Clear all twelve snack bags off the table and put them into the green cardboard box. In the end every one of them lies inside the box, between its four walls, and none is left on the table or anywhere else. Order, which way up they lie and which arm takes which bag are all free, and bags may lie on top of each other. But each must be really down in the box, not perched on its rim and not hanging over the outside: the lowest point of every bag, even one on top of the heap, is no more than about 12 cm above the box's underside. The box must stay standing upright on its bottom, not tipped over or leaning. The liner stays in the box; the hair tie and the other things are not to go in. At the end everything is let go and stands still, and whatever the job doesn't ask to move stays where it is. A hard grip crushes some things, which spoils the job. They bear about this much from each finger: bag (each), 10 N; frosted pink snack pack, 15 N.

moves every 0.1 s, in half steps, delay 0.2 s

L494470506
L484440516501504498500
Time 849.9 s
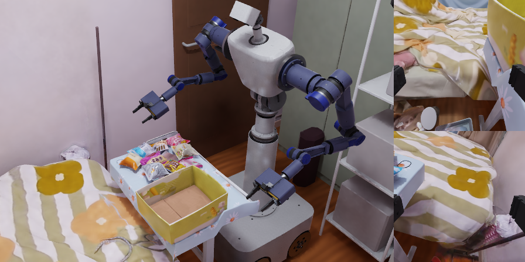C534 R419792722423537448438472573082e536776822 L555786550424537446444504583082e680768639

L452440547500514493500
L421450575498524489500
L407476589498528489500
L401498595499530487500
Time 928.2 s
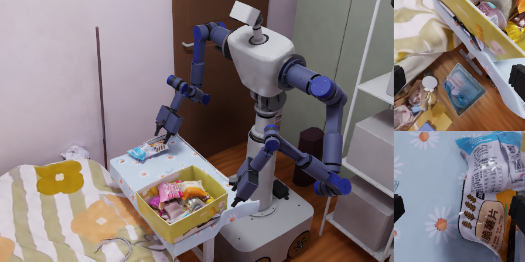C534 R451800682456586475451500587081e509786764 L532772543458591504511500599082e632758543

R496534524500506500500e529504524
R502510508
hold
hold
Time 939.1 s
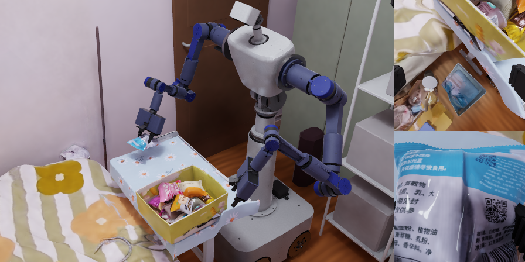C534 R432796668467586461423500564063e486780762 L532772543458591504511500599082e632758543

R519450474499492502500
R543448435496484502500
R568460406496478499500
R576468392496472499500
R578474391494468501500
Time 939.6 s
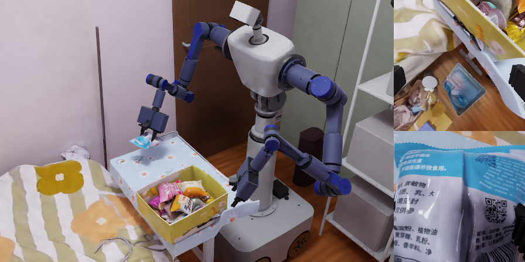C534 R443787654473586456416501554063e485777752 L532772543458591504511500599082e632758543

R578478393494468501500
R579478392494466501500
R580476390493464500500
R578478393493464500500
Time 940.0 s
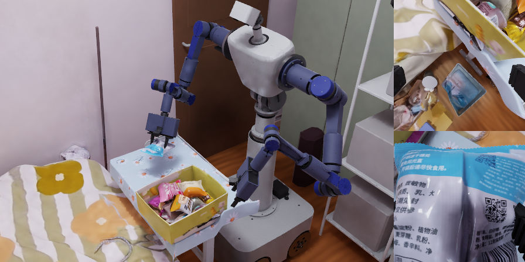C534 R457783634482584449406501535063e486773740 L532772543458591504511500599082e632758543

R579476392493462500500
R576476392494462501500e517460427
R580476390494462501500e521454425
R582476391494464498500
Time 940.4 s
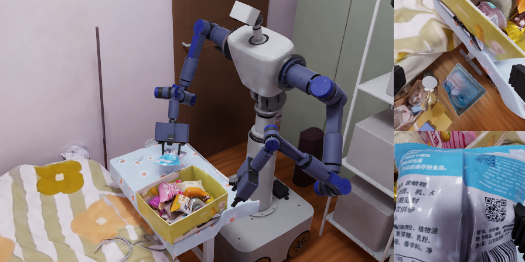C534 R473779610497582442400501506063e488765726 L532772543458591504511500599082e632758543

R581476393494464498500
R578476393493466500500
R581478393493468500500
R579482396494470501500
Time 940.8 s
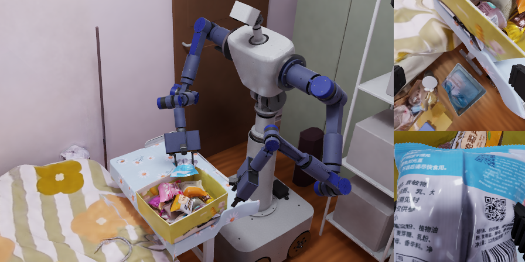C534 R490775587514579440402501479063e492752710 L532772543458591504511500599082e632758543

R566528412496472499500
R550578435498476499500
R528586466498486499500
R511586495498494499500
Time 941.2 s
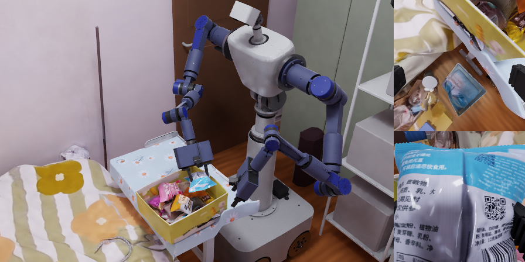C534 R504783569526578443409500458063e497738698 L532772543458591504511500599082e632758543

R501558498
R500540500e491492499
R500518500e491492499
hold
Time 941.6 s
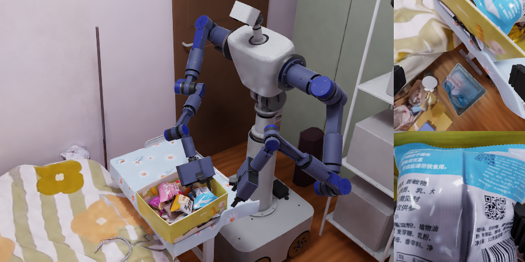C534 R506795567528576442410500456063e498735696 L532772543458591504511500599082e632758543

hold
hold
hold
R498478503500500500519
R496456507500500500519
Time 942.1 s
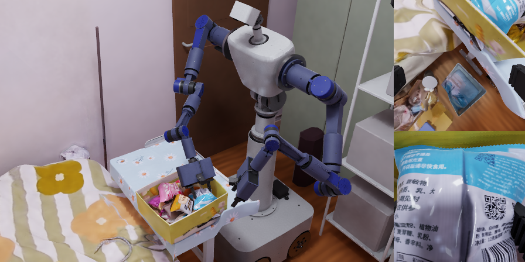C534 R506795567528576442410500456063e497736696 L532772543458591504511500599082e632758543

R478438536500500500510
R461428566
R447448587
R436476604
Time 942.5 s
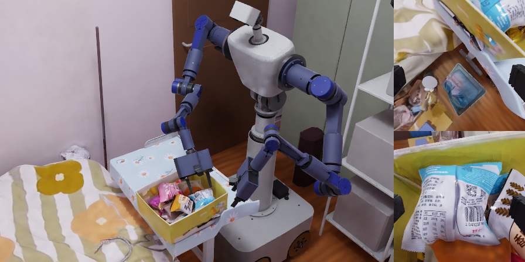C534 R501782574528576442410500456081e492742702 L532772543458591504511500599082e632758543

R432496613
R430500612
R433500612
R434500610
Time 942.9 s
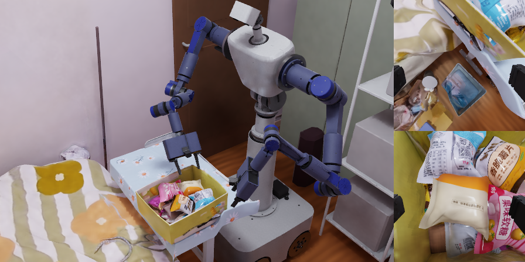C534 R488778597528576442410499456081e482756718 L532772543458591504511500599082e632758543

R434498610
R434496610
R434500610
R435500608
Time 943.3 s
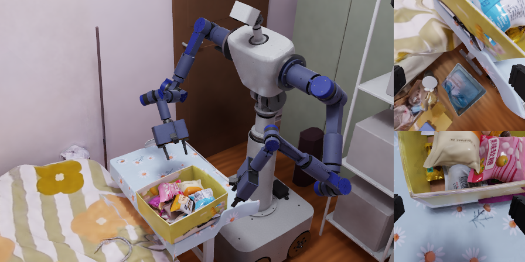C534 R472777624528576442410500456081e473764738 L532772543458591504511500599082e632758543

R448498585
R462498564
R478500533
R494502508
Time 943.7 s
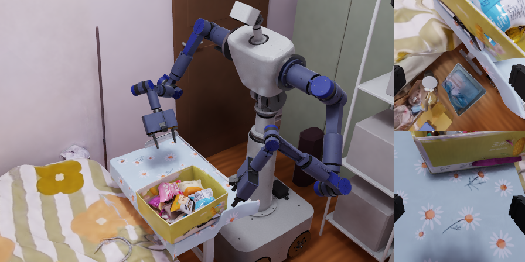C534 R463777639528576442410500456081e468767749 L532772543458591504511500599082e632758543

hold
hold
hold
hold
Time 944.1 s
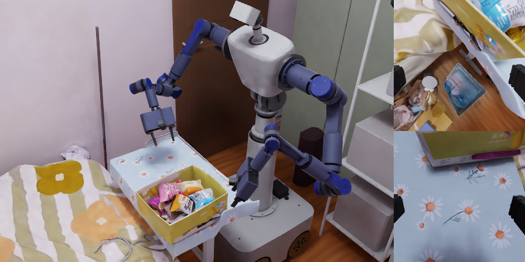C534 R462777641528577442410500457081e467767752 L532772543458591504511500599082e632758543

hold
hold
hold
hold
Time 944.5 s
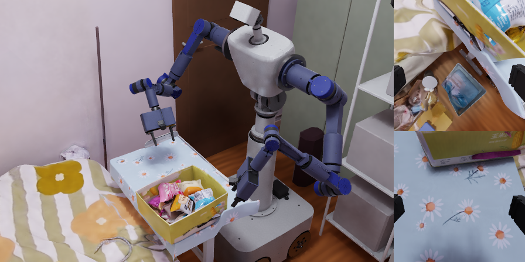C534 R462777641528577442410500457081e467767752 L532772543458591504511500599082e632758543

hold
hold
hold
hold
